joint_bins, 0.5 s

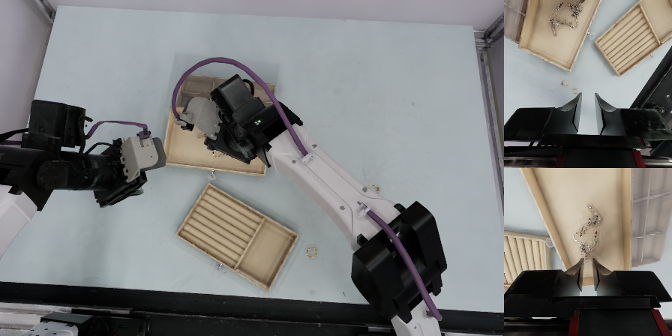R joints 41 132 112 -44 -11 -31, 389 49 60, 20 41 -89, 95 -29 8, 18. L joints -4 84 63 -52 29 57, 287 229 126, 22 -50 -84, -91 -41 1, 26. Camera 147 1 753, 28 2 -96, 6 -100 0

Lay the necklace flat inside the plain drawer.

128 129 130 126 128 128 4 128 128 128 128 128 128 77
